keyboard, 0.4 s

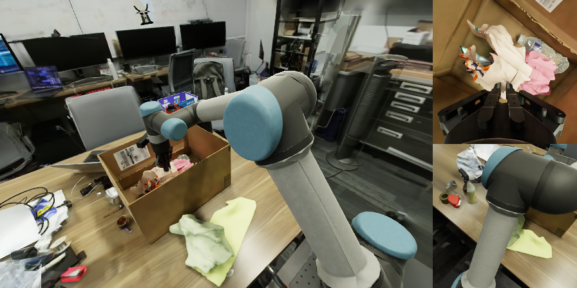R -253 580 634, 0 100 0, 27 0 96, 10. Camera 765, -3 59 81, 100 5 0

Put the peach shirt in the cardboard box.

> z25
